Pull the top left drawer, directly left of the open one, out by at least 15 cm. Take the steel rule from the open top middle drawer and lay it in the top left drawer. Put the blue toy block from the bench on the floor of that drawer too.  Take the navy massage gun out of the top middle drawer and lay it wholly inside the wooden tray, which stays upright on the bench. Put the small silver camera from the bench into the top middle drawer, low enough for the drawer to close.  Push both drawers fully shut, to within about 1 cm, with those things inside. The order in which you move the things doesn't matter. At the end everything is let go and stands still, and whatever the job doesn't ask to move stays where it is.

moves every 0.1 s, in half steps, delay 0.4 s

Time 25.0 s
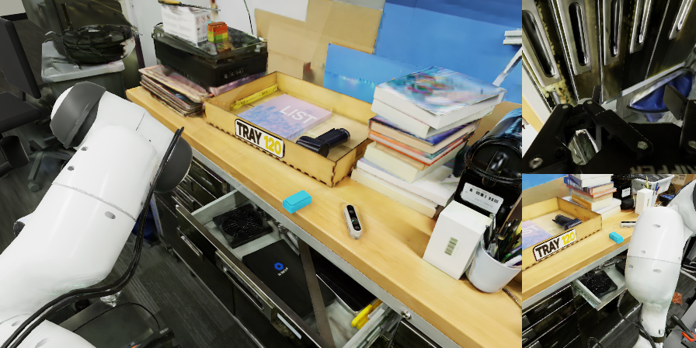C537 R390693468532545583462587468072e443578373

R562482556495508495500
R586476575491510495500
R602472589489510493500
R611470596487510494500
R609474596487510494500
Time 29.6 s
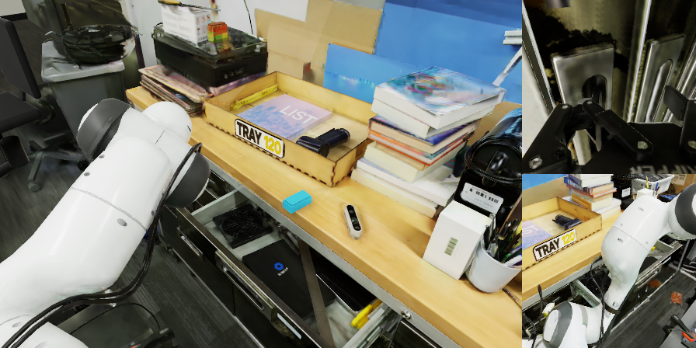C537 R431686503547549574462587467072e450585373

R511544509
R511544509
R511544509
R511544509
R506548503
R498550498
R489554491
R480556481
R469558472
R458560463
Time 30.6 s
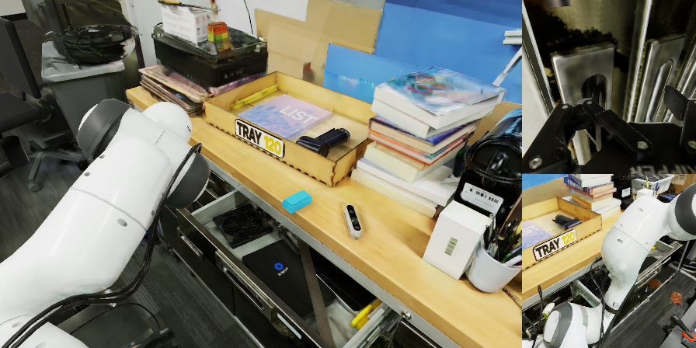C537 R431686503547548574463587467072e450585373

R433560441499496508500
R407558420499494510500
R382558397501490512500
R358558376498486514500
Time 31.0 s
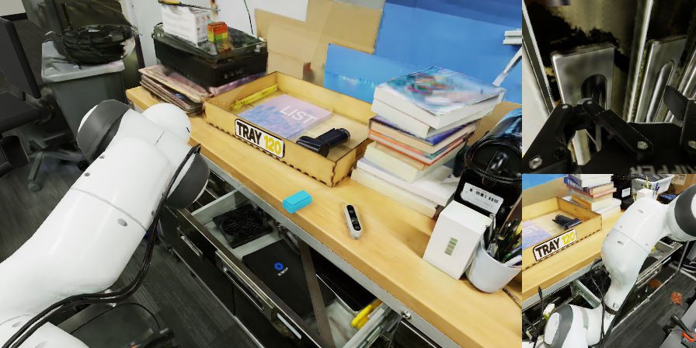C537 R431687503548546574465588468072e449586373

R344558362498482516500
R339556353496480516500e466456496
R339556351496480516500e462458497
R339556351496478516500
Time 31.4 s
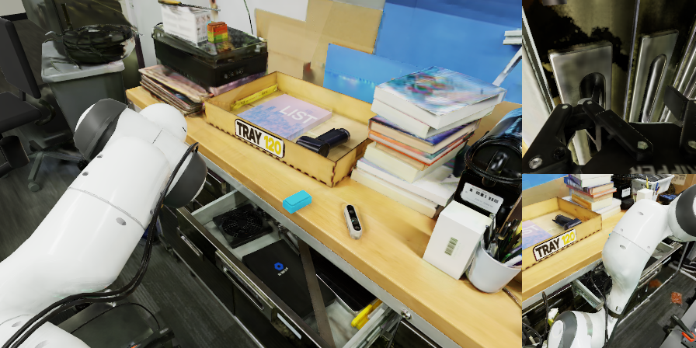C537 R427687500549543576466589471072e448585374

R350556357496480516500
R361554364496480516500
R382554381494482515500
R400554395492484513500
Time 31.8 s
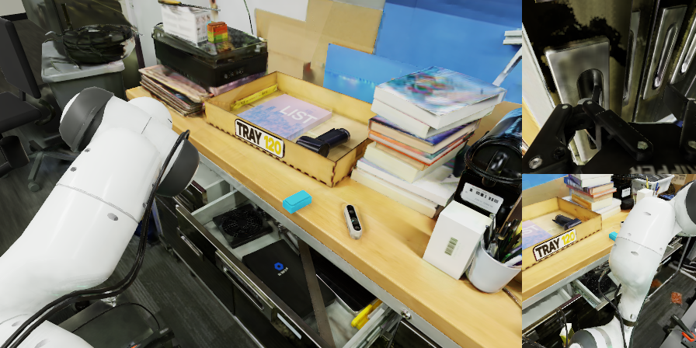C537 R412687489544542580465590472072e445579373

R424554414490488513500
R440554430490490513500
R451554440490492513500
R457554442491492511500
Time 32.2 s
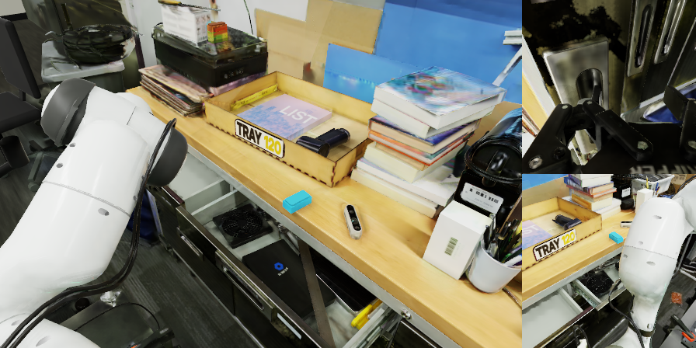C537 R399687479539540583466590472072e441575372

R456554444491492511500
R456554444491492511500
R456554444491492511500
R456554444491492511500
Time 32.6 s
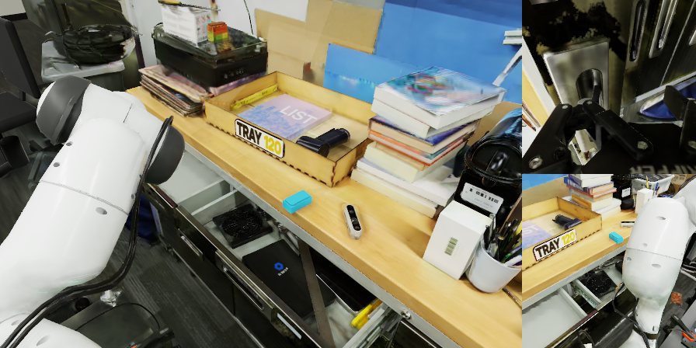C537 R395687475537541584466590472072e440574372

R453532440494484515500
R449510435500474518500
R447482435497464526500
R463444443494460530500
R479400455483456536500e558376420
R490370463473454543500e564366405
R519374444465470540472
R542390422460488533472
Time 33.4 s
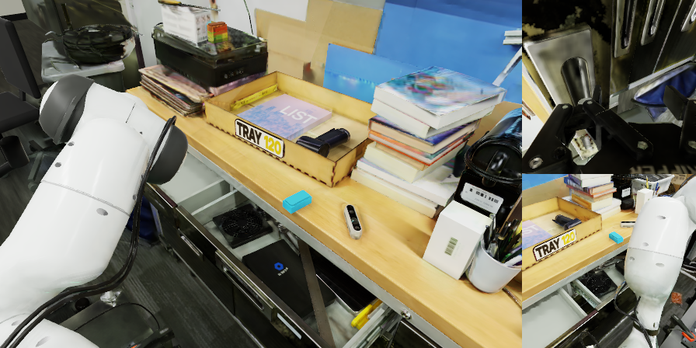C537 R390688473525543587463587468072e442572371

R576434388453520520475
R596468361449542508484
R614492341444558497493
R627500334445564491500
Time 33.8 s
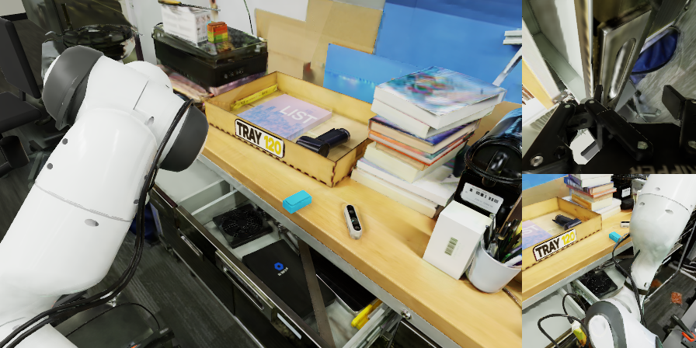C537 R391671473499556583455574450064e452558361

R600500361459548491500
R612498359457550489500
R627502350453556488500
R647506337447560489500
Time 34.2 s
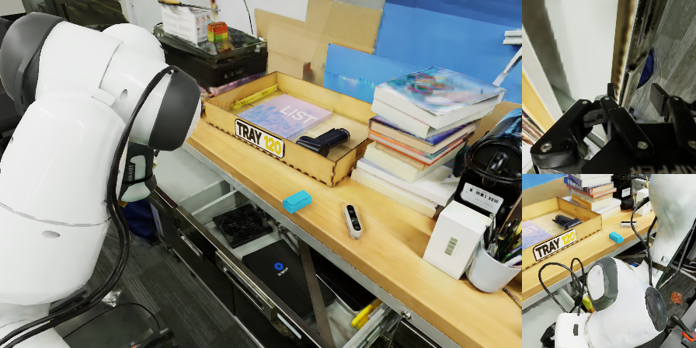C537 R406664462509575566438556445044e451544349

R654504327445560489500
R653502323446554493500
R647500321448550496500
R641498320453542502500
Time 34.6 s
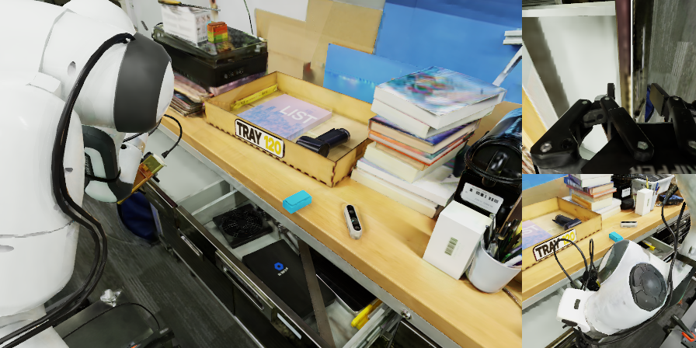C537 R419663451523585548426547451044e446536341

R637496321457538505500
R635494321461532509500
R631492321464528512500
R627490322468520516500
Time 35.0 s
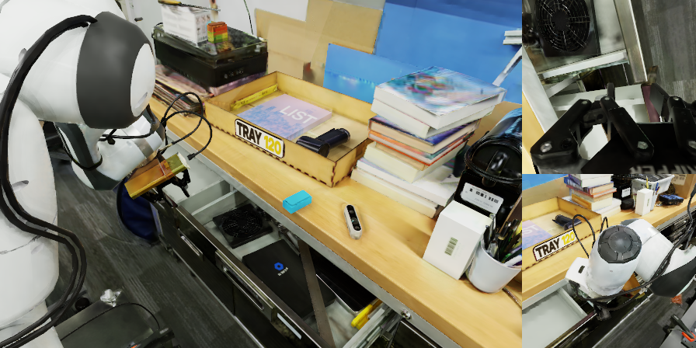C537 R446661431533593514413536466044e444529330

R625488322472516519500
R622486324475512521500
R618486325477512523500
R612486328479510526500
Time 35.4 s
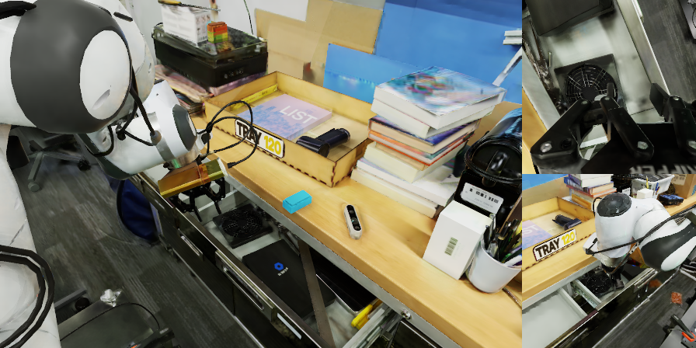C537 R468659413527596494406525477044e441525322

R605488332480510530500
R601490337480510532500
R599488347480510534500
R598496357482510534500
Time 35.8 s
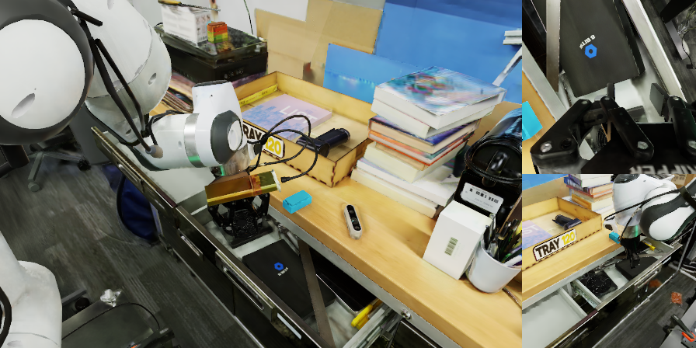C537 R492655393516597484402513482044e439523315

R595506369483510536500
R576544390488508535500
R561578411488506531500
R532594439489504525500
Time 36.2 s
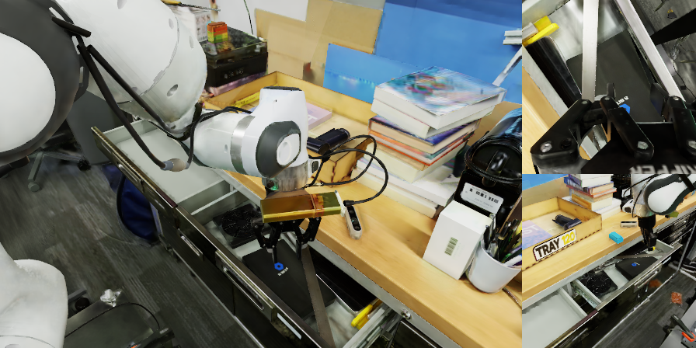C537 R513650371504597477401501486044e442523311

R507598461490500519500
R489572478492498515500
R481546488493498511500
R479528489493500507500
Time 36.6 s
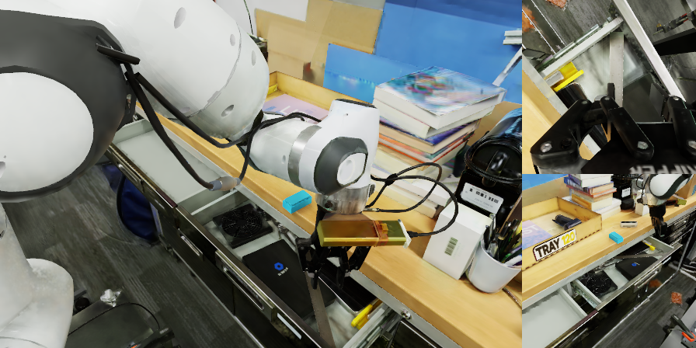C537 R529652355493596474401490491044e452525310

R479518487493500505500
R475518487493500505500
R474518485493500505500
R474518485493500505500
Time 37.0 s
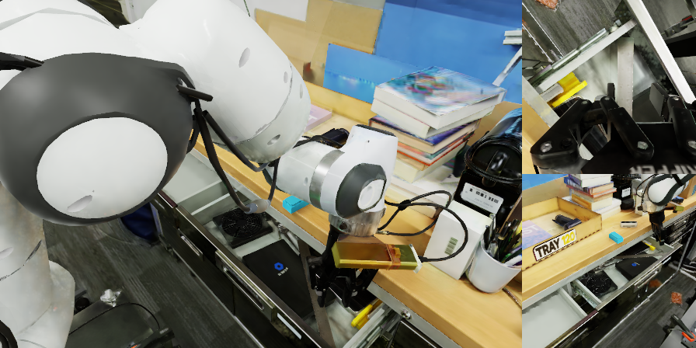C537 R532660353487595473402484491044e461529310

R475514487494500503500
R483508492
R490502497
R496498500
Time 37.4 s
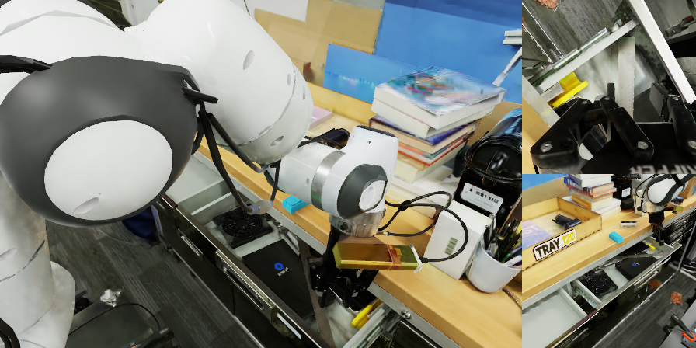C537 R532661352487595472402484491044e462529311

R500496500
R500496498
R500496498
R500496498
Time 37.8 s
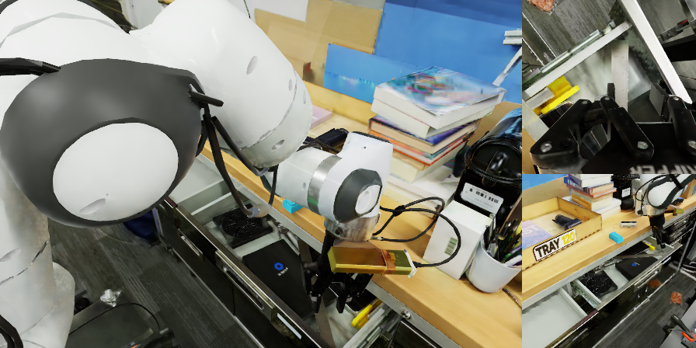C537 R529663351485594470402482491044e463530311

R500496498
R500496498
R500496498
R500496498
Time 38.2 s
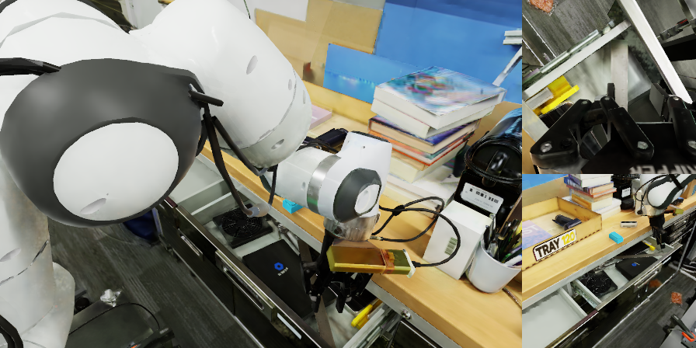C537 R529663351485594470402482492044e463530311

R500496498
hold
hold
hold
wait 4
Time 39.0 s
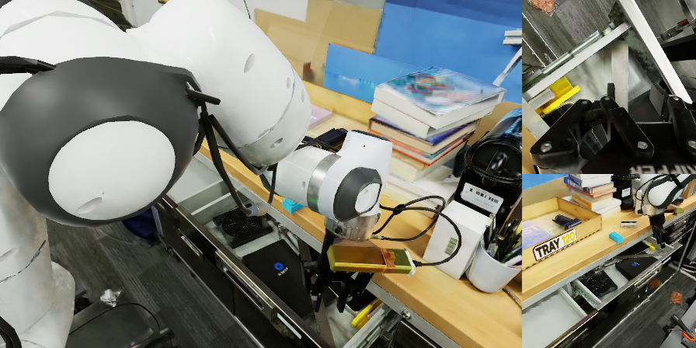C537 R529662351486594469402482492044e462530311

hold
R500520500
R500542498
R500570496
R504594499500502502500
R508600503
R511598507
R513582512
R514568514
R516548514
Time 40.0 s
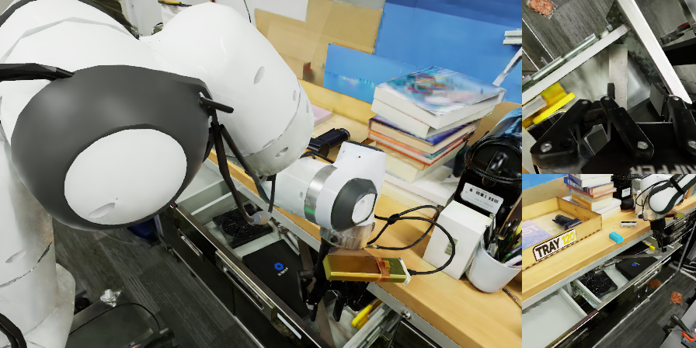C537 R527668349485593467402482491044e465531311

R518534516
R516528516504502499460
R516528516504502499460
R514528516504502499460
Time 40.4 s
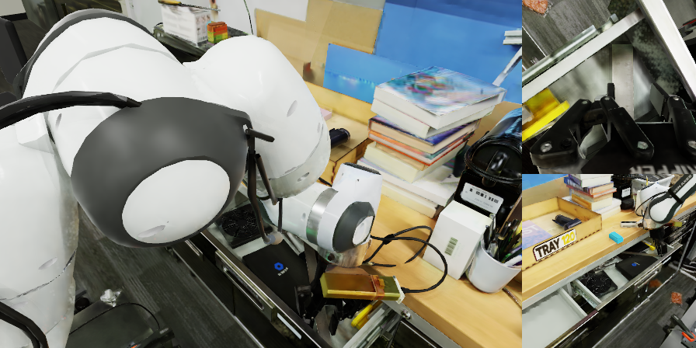C537 R527678348484593467402480492044e471535311

R510528515504502500468
R504528513502502500475
R504530513502500500477
R503530512502500502484
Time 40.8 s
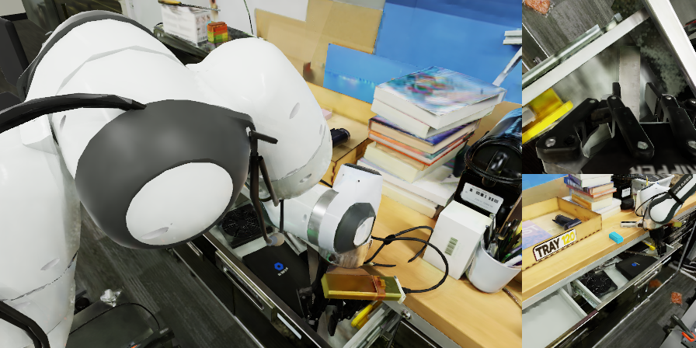C537 R527678348485593467402481491032e471535312

R501530512502500502490
R501526512e517514510
R501526512
R501526512
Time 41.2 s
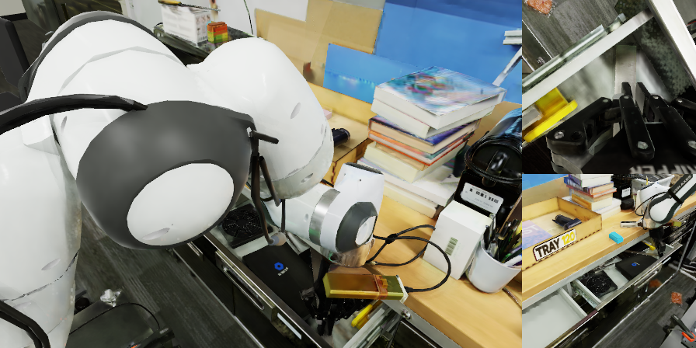C537 R529678348486593468402482492006e471535312

R499526512
R499526512
R499526512
R499526512
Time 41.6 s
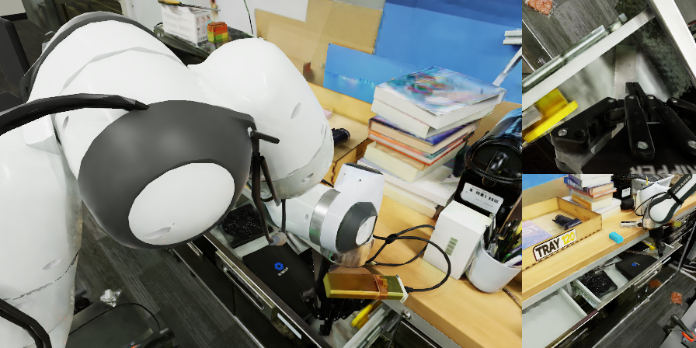C537 R529678348486593467402482492000e471535312

R499526512
R494512515504496502500
R491500521504490502500
R489492523504476502500
R489486525504464502500
R487480523504454502500
R486476518504450502500
R487464510502448500500
R487452506502448500500
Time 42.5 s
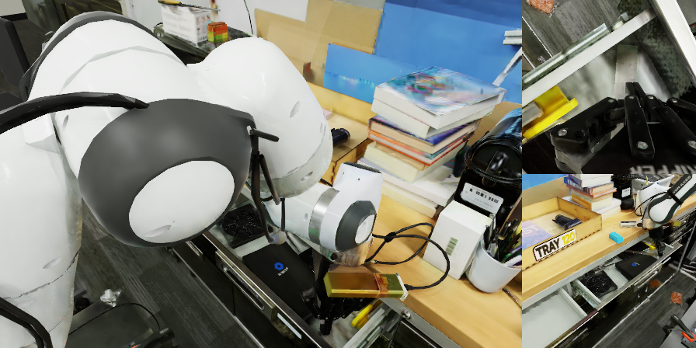C537 R529678349487593467402482487000e471535312

R485420504502450498500
R485390506502452498500
R483378504500458496500
R480376500500464498500
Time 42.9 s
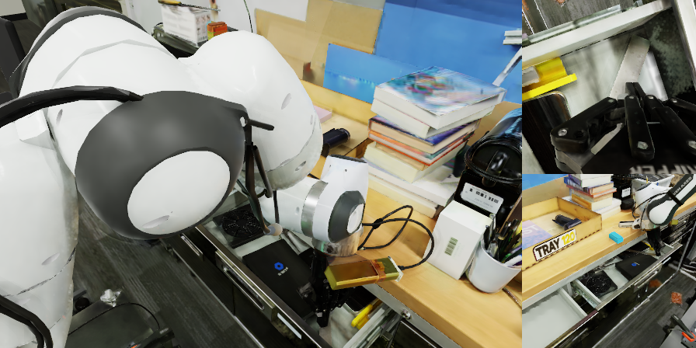C537 R528676352492593465407481469000e470534313

R477408489498476500500
R478440485498486502500
R480468483500492504500
R480484485499496506500
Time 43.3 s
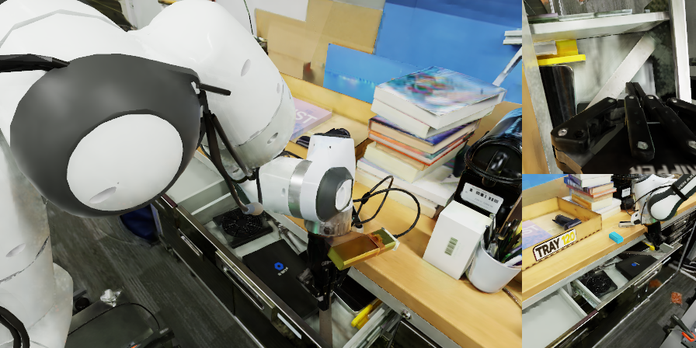C537 R528665356502594466417482447000e461529312

R483488488499498506500
R485488490499498506500
R489486491
R493486493
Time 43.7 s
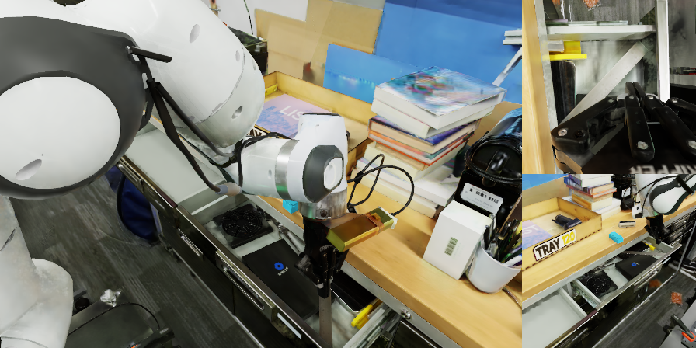C537 R527657356506594465420484442000e452526311

R495490495
R496496498
hold
hold
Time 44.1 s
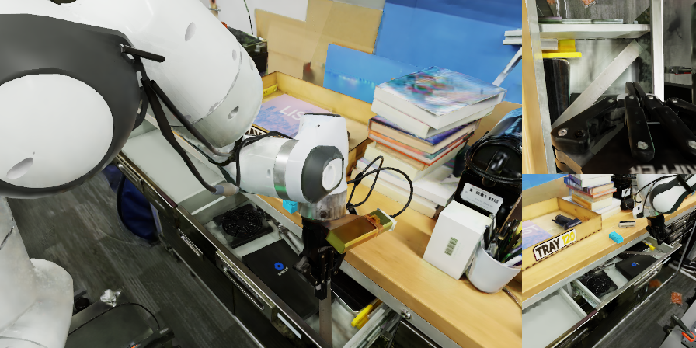C537 R526656355504594465421482441000e451525311

R502504502
R504502502
R504502502
R503502504
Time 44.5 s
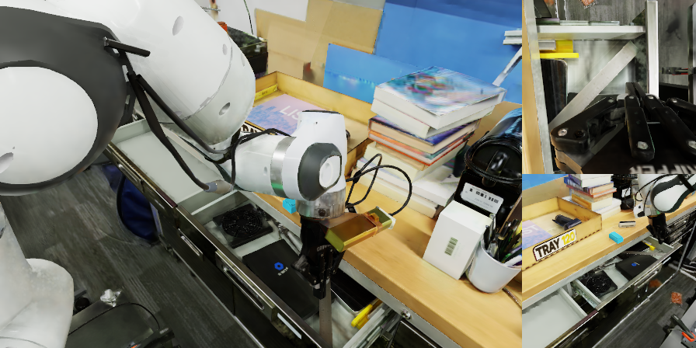C537 R525655354504594465422481441000e450525311

R503502504
R503502504
R503502504
R503502504
R503502504
R503502504
R503502504
R503502504
R502502502
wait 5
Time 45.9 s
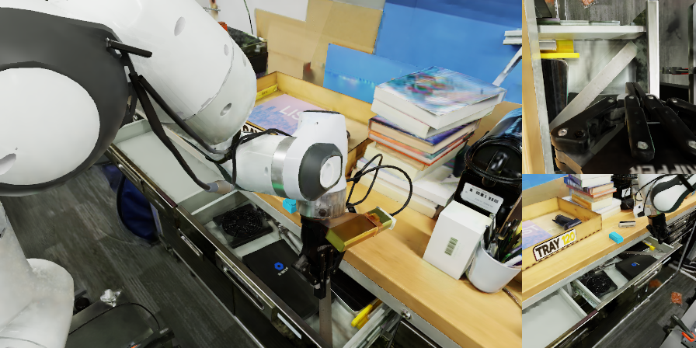C537 R525655354504594465421481441000e450525311

R502508496500512496540
R505516495501526494540
R509528491501544492540
R514536488503554490534
R518542486503562488526
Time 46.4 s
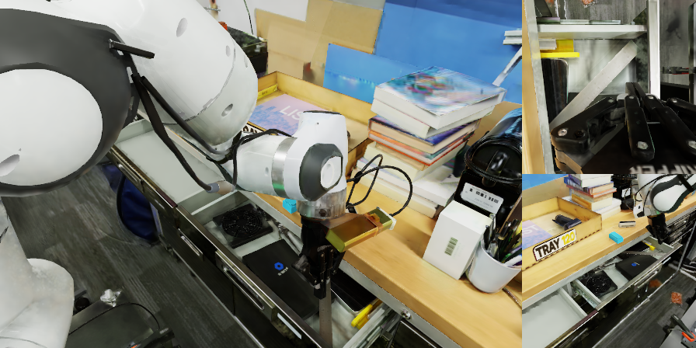C537 R525655354504594465421481441002e451525311

R518544486504564486517
R517546490504566486509
R517546492504566484500
R517546494504562486500
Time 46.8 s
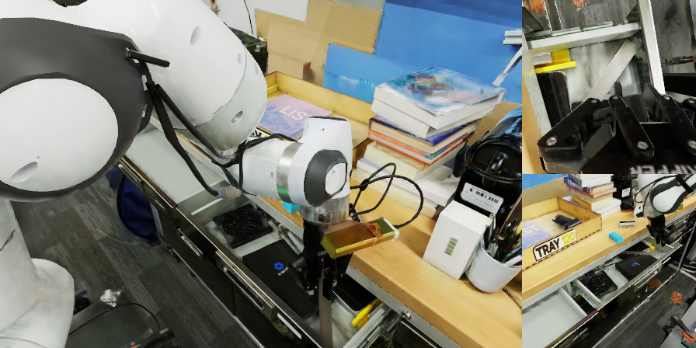C537 R526658353500594465411485457033e453526311

R517546494504558486500
R514546498505548489500
R512546499505540491500
R508548503503526494500
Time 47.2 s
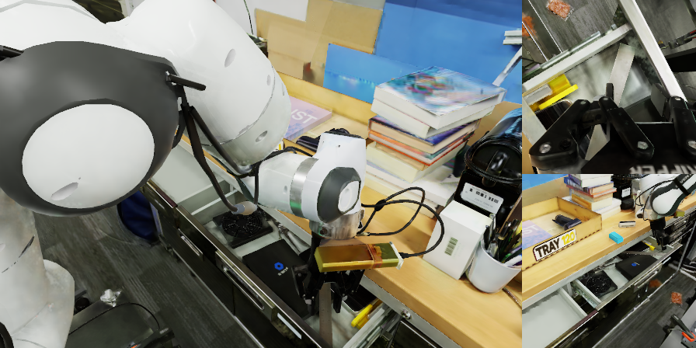C537 R528664350495594466401490487046e459528311

R506548503502516496500
R505546505502508496500
R506542503500504496500
R508538501
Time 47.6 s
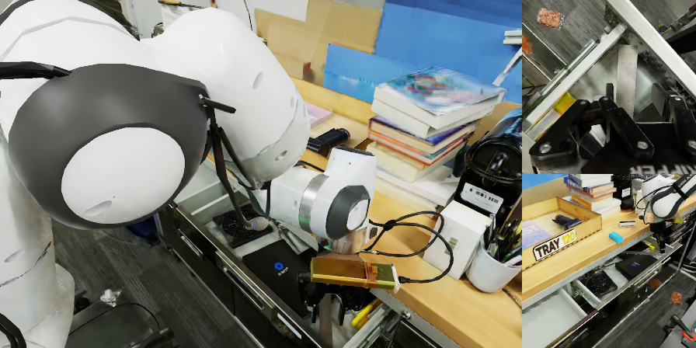C537 R529670349492595469401495510046e464531311

R510534501499500494500
R510530501499500494500
R510526501499500494500
R508518501499500494500
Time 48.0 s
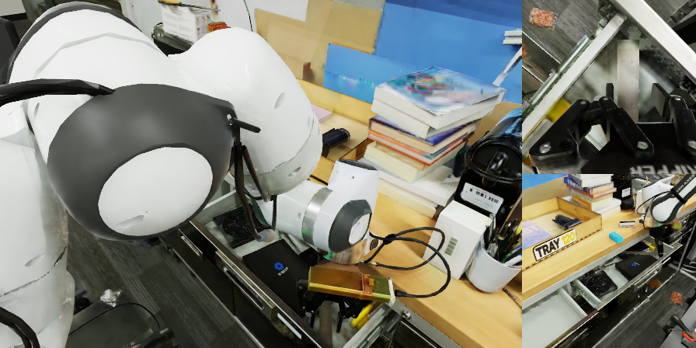C537 R529676349489595470401494515046e468533311

R508512501499500494500
R508508501499500492500
R508506499499500492500
R508506499499500494500
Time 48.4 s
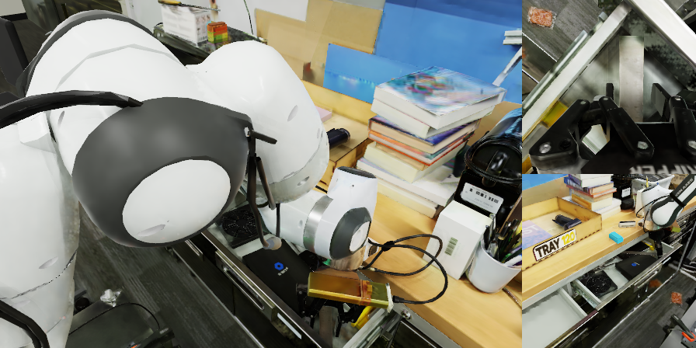C537 R529680349489595470401493515046e471535312

R504504499
R500500500500500500500
hold
hold
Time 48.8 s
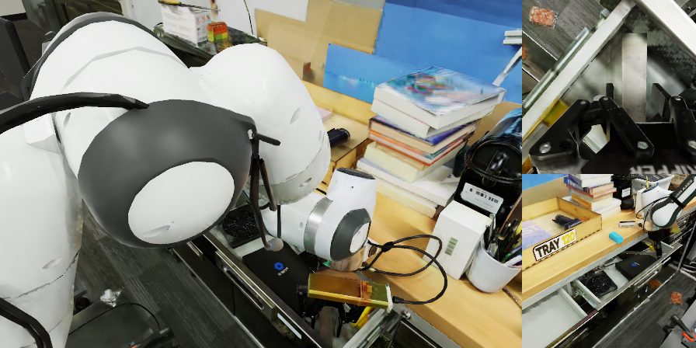C537 R530681350491595470401495515046e472535312

hold
R500500500500500500460
R500500500500500500460
R500500500500500500460
R500500500500500500466
R500500500500500500473
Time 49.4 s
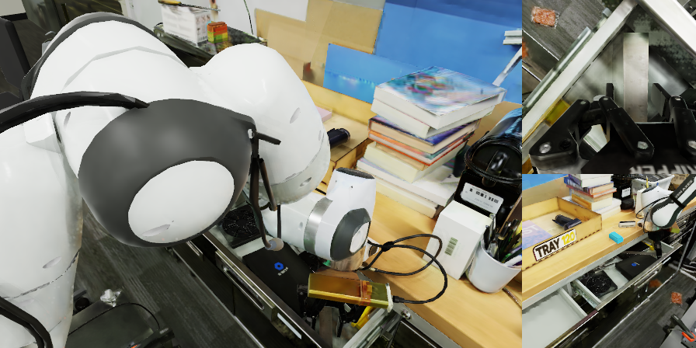C537 R530681350491595470401495515046e471535312

R500500500500500500473
R500500500500500500473
hold
hold
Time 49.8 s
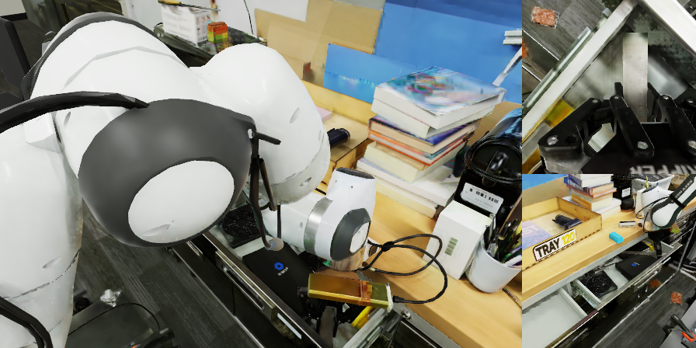C537 R530681350491595470401495515027e471535312

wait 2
R498490502500494500490
R495482505500488500490
R493476507500478500490
R491472509500470500490
R491468507500464500490
R490466503500460500490
R488466499500456500490
R484468496498454498490
R482468496500452498490
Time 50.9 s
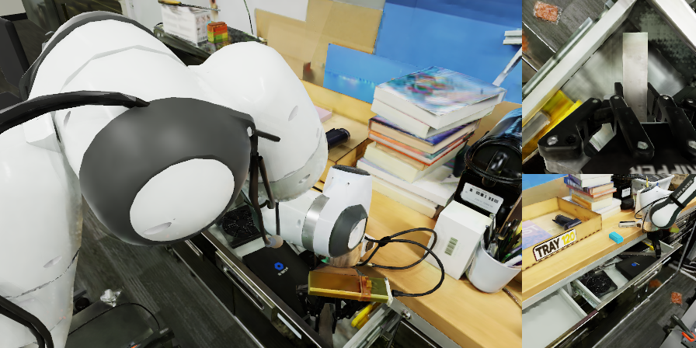C537 R530680352493595470400495507027e471535312

R482468496500450498490
R482460496500448498490
R485452494500448498490
R485424494500446498490
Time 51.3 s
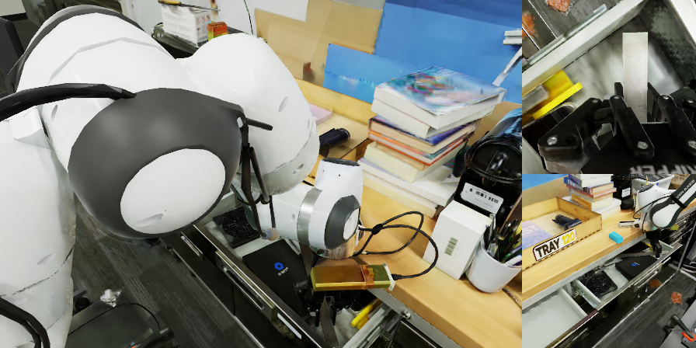C537 R529678354498595469401494489027e469534313

R485396494500446498490
R485384492498448498490
R483380490500454498490
R480412481498468498490
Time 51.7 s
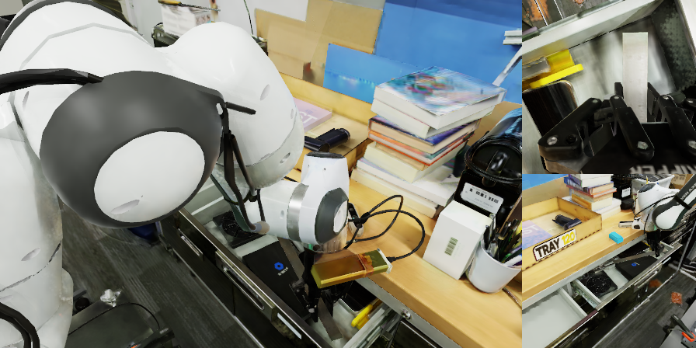C537 R528675356505595470406494467027e464531312

R479444475498480500490
R477472473496490501490
R479488475498494504490
R482492480498496504490
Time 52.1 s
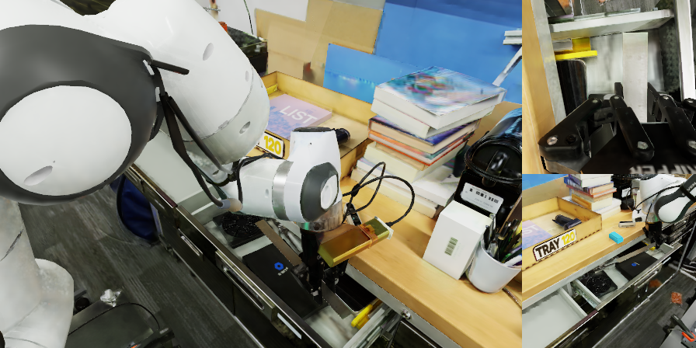C537 R529661359513595473416496445027e454526311

R484492482
R488490484
R491490489
R495492495
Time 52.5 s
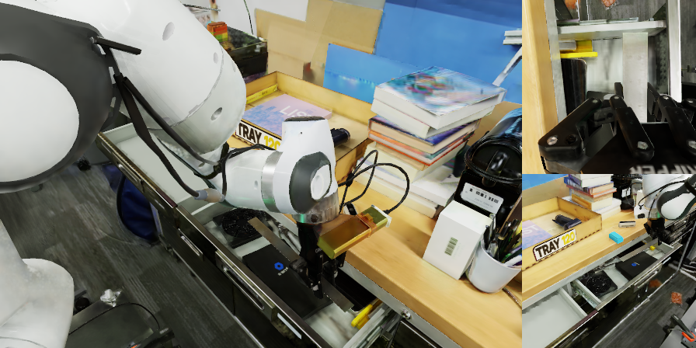C537 R528657357516595473419497441027e447524310

R496494498
hold
hold
hold
